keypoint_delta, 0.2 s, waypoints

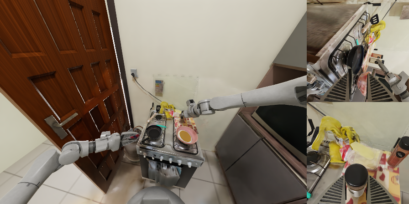R 276 539 622, -6 76 65, 99 -1 11, 47. L -128 542 401, 78 35 51, 20 -92 33, 38. Base. Camera 665, 0 53 85, 100 0 0

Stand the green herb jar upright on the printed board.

R494498497503500502494500501 L500500500501496501499504498 B500500500
